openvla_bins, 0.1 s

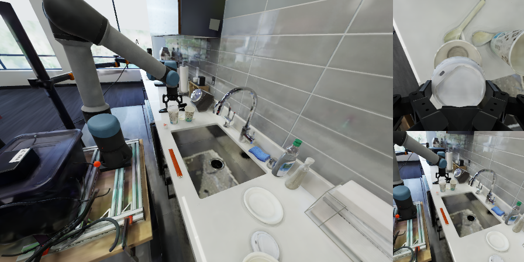R -175 -178 980, -5 82 57, 99 -1 10, 78. Camera 565, 5 -83 -56

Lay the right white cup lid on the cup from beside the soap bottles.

128 128 128 128 128 128 203
